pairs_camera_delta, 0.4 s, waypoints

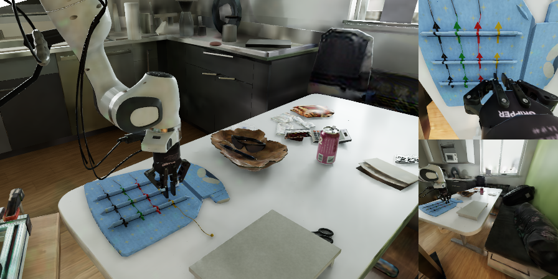R -115 152 928, 1 90 43, 85 -24 48, 20. Camera 572, 0 -90 -44

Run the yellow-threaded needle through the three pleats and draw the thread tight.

position x=+0 y=+7 z=-9 rotation rx=+0.5 ry=-1.4 rz=-0.1 grip=-1
